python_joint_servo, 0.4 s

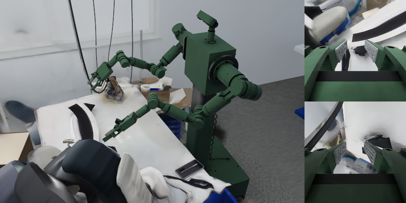R joints 146 -102 79 64 -21 -85 -11, 702 -429 181, 63 -22 -74, -23 86 -45, 48. L joints -116 -115 113 -83 24 67 6, 718 170 182, 77 -18 -62, -41 -87 -26, 48. Camera 906 1477 1316, -28 -78 -56, -94 34 0
right.servo_j([2.553, -1.778, 1.385, 1.111, -0.363, -1.486, -0.199])
right.gripper.move(0.048)
left.servo_j([-2.029, -2.015, 1.979, -1.455, 0.416, 1.166, 0.102])
left.gripper.move(0.048)

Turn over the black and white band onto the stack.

right.servo_j([2.497, -1.765, 1.391, 1.253, -0.365, -1.557, -0.244])
right.gripper.move(0.050)
left.servo_j([-1.954, -2.014, 2.052, -1.587, 0.443, 1.248, 0.092])
left.gripper.move(0.050)
